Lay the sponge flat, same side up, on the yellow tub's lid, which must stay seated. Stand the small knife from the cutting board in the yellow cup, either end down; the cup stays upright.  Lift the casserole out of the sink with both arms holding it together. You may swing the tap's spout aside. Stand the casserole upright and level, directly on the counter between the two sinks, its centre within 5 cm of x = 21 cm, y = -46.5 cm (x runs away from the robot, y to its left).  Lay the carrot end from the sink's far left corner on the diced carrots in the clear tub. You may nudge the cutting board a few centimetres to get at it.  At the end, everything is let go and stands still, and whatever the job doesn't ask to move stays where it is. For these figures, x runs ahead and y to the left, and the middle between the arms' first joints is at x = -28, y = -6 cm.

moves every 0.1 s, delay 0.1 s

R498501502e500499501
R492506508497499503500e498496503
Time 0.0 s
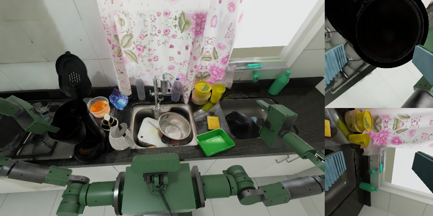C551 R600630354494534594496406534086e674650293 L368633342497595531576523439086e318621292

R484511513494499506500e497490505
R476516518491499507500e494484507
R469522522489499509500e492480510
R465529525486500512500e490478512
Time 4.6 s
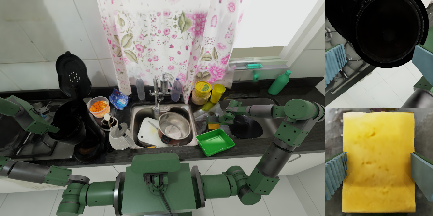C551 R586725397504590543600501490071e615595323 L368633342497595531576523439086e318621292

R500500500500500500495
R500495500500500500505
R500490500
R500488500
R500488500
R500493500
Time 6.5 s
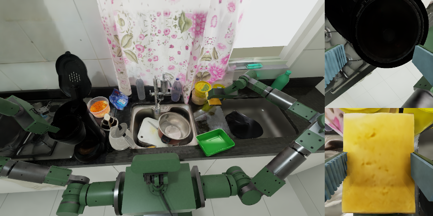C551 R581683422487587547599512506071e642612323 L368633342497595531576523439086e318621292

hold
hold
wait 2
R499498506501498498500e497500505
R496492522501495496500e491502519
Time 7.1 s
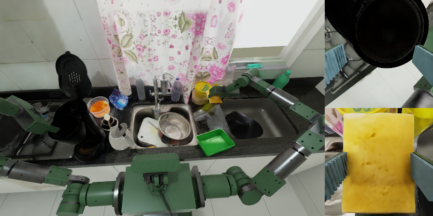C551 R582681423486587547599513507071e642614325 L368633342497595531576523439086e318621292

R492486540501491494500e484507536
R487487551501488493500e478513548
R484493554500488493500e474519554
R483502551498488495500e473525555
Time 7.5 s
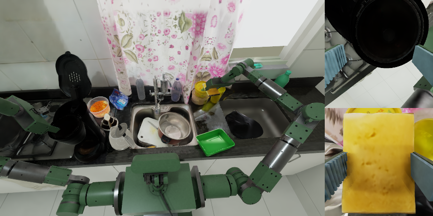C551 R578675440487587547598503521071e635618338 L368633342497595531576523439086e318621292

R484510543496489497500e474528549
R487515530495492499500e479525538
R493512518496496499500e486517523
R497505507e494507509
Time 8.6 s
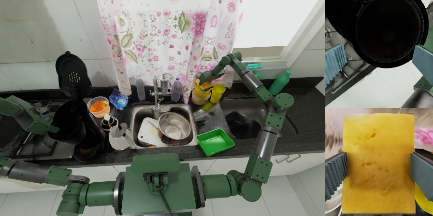C551 R571680456485591540593500536071e624629358 L368633342497595531576523439086e318621292

R501507500
R501508500
R501507500
R501506501
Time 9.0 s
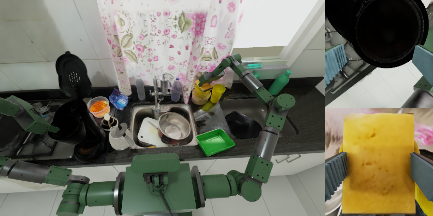C551 R571683457484590540593501536071e626630358 L368633342497595531576523439086e318621292

R500503500500500500515
R500501500500500500515
R500500500500500500506
hold
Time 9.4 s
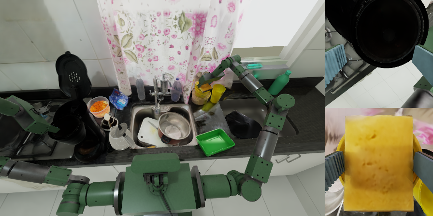C551 R571684457484590540593501536086e626630358 L368633342497595531576523439086e318621292

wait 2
R501494499
R501489497
R501487496
R501486497
R500492498
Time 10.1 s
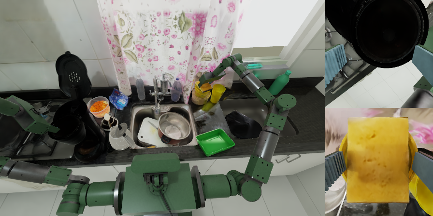C551 R572681456484590540593500536086e626629357 L368633342497595531576523439086e318621292

hold
hold
hold
R495499495500497498500e499497499
R480496481501487492500e496489495
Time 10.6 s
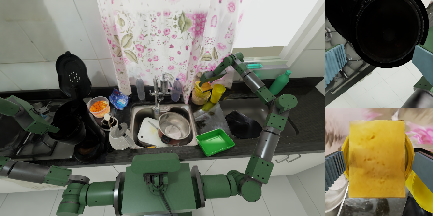C551 R572680455484590540593500537086e626628356 L368633342497595531576523439086e318621292

R465495463502475484500e492480489
R459496447502467478500e490473484
R462499437502463474500e488470480
R472503436501464474500e488470478
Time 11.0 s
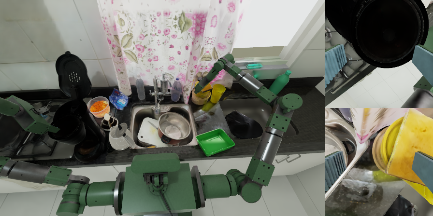C551 R558679437492592538568477569086e623620351 L368633342497595531576523439086e318621292

R482506441500468475500e489473479
R491507452500475479500e491479482
R497505471500485487500e495487488
R500502489500494495500e499495494
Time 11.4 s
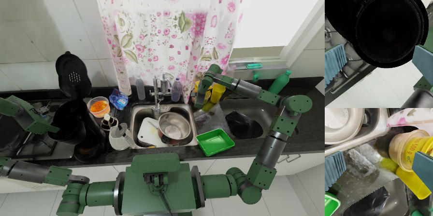C551 R552682414506592539523460589086e619610344 L368633342497595531576523439086e318621292

R501500498
hold
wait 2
R496507503499501501500e499503505
R488526512496503505500e495513519
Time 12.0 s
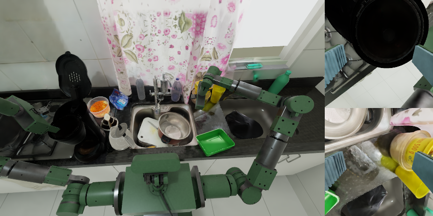C551 R552682412507592540519460590086e618610344 L368633342497595531576523439086e318621292

R478550522493506510500e490526535
R470570528490510513500e486538546
R466584527488512514500e482548551
R466590522488512513500e482553548
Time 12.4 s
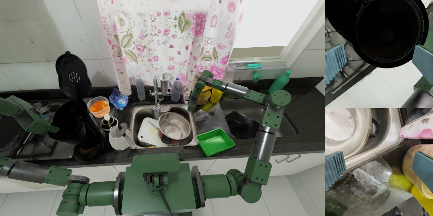C551 R541704422497596529534474590086e614621357 L368633342497595531576523439086e318621292

R470585515489512511500e484553540
R476570508491510509500e487545529
R485544503494506506500e492529517
R494517501497502502500e496511506
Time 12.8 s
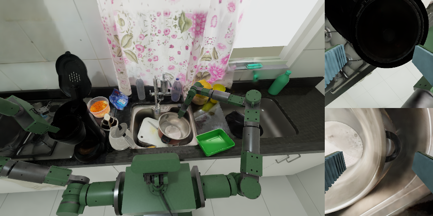C551 R530736427486598515551494586086e607640372 L368633342497595531576523439086e318621292

R499503500
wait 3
L502500501e501498501
L509499504500498500500e505494502
L519498509501495500500e511487504
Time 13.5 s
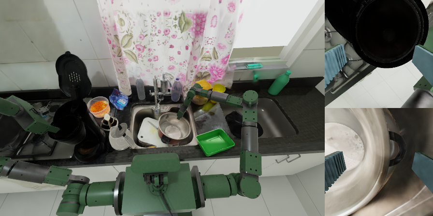C551 R529738427485598514552496585086e606642373 L368633342496595531576523439086e319620292

L530498514502493499500e517481506
L538500517502492499500e523477509
L546502519502491499500e530473511
L554505522502489499500e536470513
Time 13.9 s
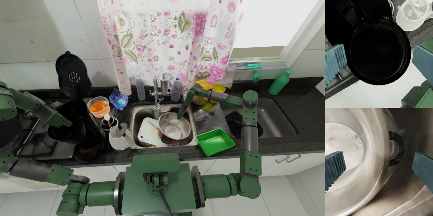C551 R529738427485598514552496585086e606642373 L382632349495594533583523449086e327612296

L560509523502488499500e542469514
L566515524503487498500e548470516
L570522523503487497500e553472517
L572529522503487497500e559474517
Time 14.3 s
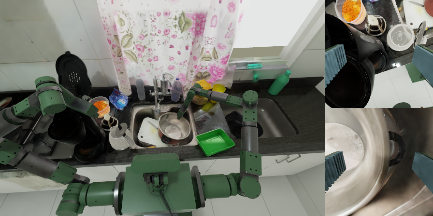C551 R529738427485598514552496585086e606642373 L408637360491593536592521467086e345600302

L573536520503486497500e563478517
L574544517502486497500e568482518
L572550514502487497500e570487518
L570556510502487496500e571493516
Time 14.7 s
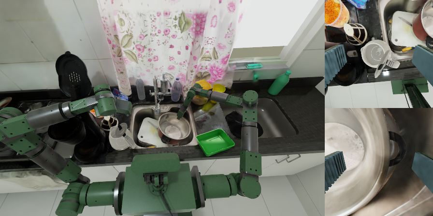C551 R529738427485598514552496585086e606642373 L439653370489592537598516489086e371591311

L566560506501487495500e570498514
L560564502501488496500e570503512
L554566497501489496500e567508510
L548566494500489496500e563512508
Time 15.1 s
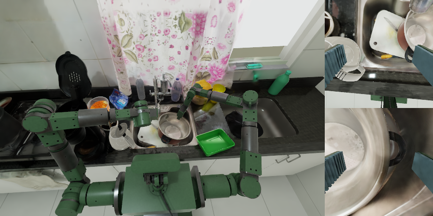C551 R529738427485598514552496585086e606642373 L467678373489592537599508510086e400590318

L542566492499489496500e561516507
L536563490499490497500e555518505
L529559488500492497500e549519503
L523553487500493497500e542518501
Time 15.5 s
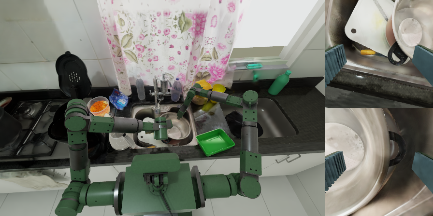C551 R529738427485598514552496585086e606642373 L484706370489593535597502526086e424597321

L517545488499494498500e535517500
L513535490499495498500e527514499
L509526492499496499500e520511499
L505515496e512507499
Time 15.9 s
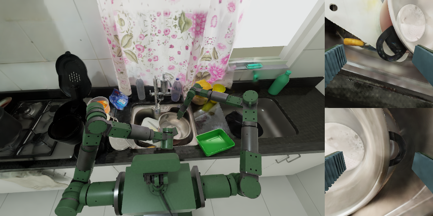C551 R529738427485598514552496585086e606642373 L492723366489594534594499534086e437603322

L502506499e504502500
L500501499
hold
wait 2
R500506502501501500460 L500503502500499499460
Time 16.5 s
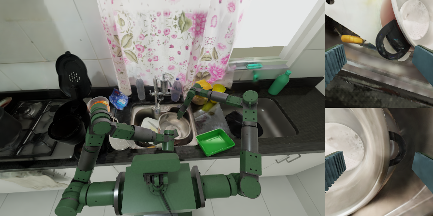C551 R529738427485598514552496585086e606643373 L492726365488594533594499535086e440604322

R499511504501501500460 L500506503500499499460
R499513504500500500472 L499507503500500500460
R499513503500500500491 L499510504500500500478e497509518
R499513503 L499512505500500500491e496511522
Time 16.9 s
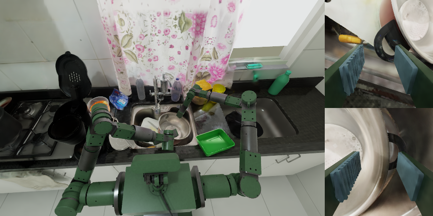C551 R529742428485598515552495585045e605644374 L492728367489594533593498536036e440605323

R499513503 L499514505
R499509502 L500509504
R499507501 L499508503
R499508501 L499509503e495509517
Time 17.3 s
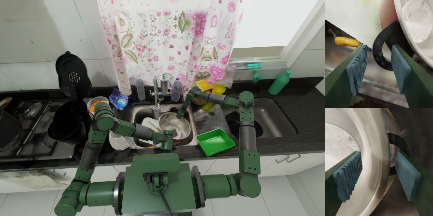C551 R528746429485598515552495585043e604647376 L492732369489594533593498536031e440609329

R499509501 L499509503e494511521
R499508501 L499509502
R499506501 L499507502
R499505501 L499506502e496509514
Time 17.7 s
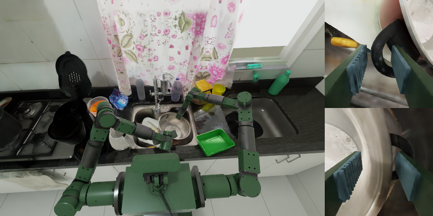C551 R528749430485598515552495585043e604648376 L491736370489594533593499536031e439612334

R500505501 L500506502e494510517
R500505501 L500506501
R500503500500500500460 L500504500500500500469
R500501500500500500460 L500501500500500500469e498503505
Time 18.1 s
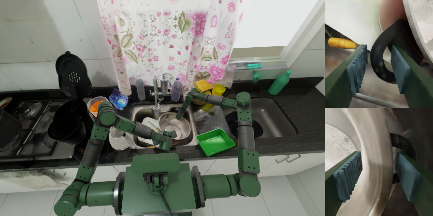C551 R527751430485598515552495585037e603649377 L491738371489594533593498537025e438615338

R500500500500500500468 L500500500500502500480e497502505
R500500500500500500468 L500500500500502500482
R500500501500500500468 L500500500500501501482
L500500500499501501482
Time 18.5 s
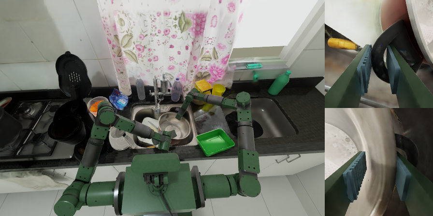C551 R527751430485598515552495585032e603650377 L491738371489594533593498538018e437615339

R500499500 L500499499
R500497500 L500497499
R500494499 L499494499
R499491499 L499491499e488503511
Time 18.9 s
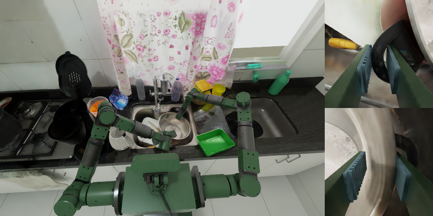C551 R527751429485598514552495585032e603649377 L491738371488594533593499537018e436616340

R498489499 L499489499e486504514
R498487500 L499487499
R499492500 L499492499
R500497501 L500498500
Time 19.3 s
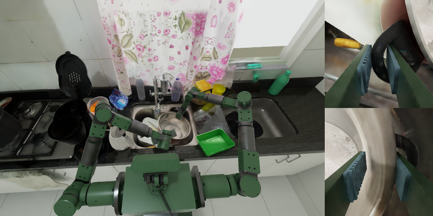C551 R527748429486598514552496585032e603648376 L490734370488594533593499537018e432616343

hold
hold
R501494498500501499490 L498496499500501499490
R502489496500502497490 L497492497500502497490
R502486495500502497490 L497490497500501497490
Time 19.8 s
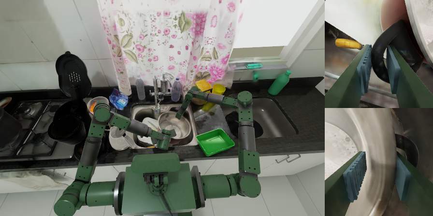C551 R527746428487598514552495585032e603646376 L489733370490594533593498536018e431615343

R501489496 L498493498500501498490e487500508
R502490496500502498490 L499493498500502498490e486502510
R503488495500502497490 L499492498500502497490
R502486495500503497490 L498491498500501497490
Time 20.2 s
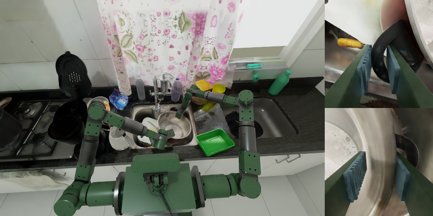C551 R528741426491599514554493584032e602642374 L489730368494594533594495533018e425614344

R502489496 L499492498
R503490496501502499490 L500492497500501498490
R503488495501502498490 L500491497e489500504
R504487495 L501490497500501498490e489500505
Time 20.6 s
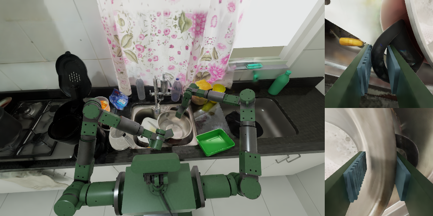C551 R529736424494599515555491583032e601638373 L488727367497594533595492532018e421612344

R503490497500502499490 L501493497
R504490496 L501492498500501499490
R505488495500502499490 L502490497
R506487495 L503489496501501499490
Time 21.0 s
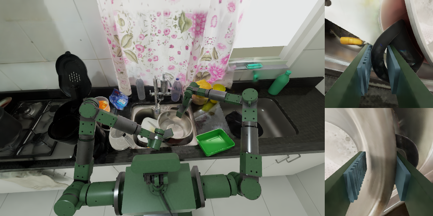C551 R531732422496599515556490582031e602634371 L488723366499594533595490530018e418611344

R504491496 L503492497
R505491496501502500490 L504492496e497501502
R506489495 L504490496e497501502
R507488495 L505489496
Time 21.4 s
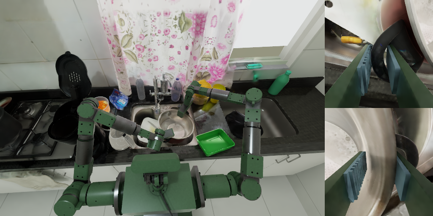C551 R533728420497599516557489581031e604631368 L490719364500594534595490528018e418610343

R505491496 L504491497500501500490
R505491496 L504491496
R507489495500502500490 L505489496
R508488495 L506488496
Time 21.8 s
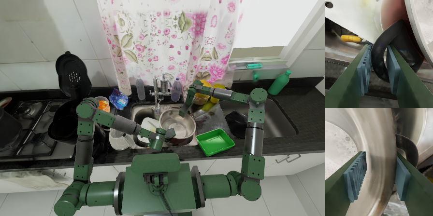C551 R535724418497599516558489581031e606629366 L492715362500594534596490527018e417609343

R506491496 L505491497
R506491497500502501490 L504491498500500500490
R507489497 L504489498
R507488496500502501490 L505488497500501500490
